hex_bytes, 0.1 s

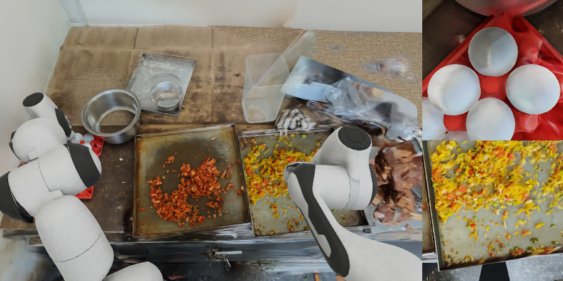R 299 844 316, -1 100 1, 100 1 -4, 78. L -585 1066 578, 1 100 -2, 70 -2 -71, 53. Camera 1164, -1 88 48, 100 1 0

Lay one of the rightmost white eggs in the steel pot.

8008008008008008000007F780F846800800800513
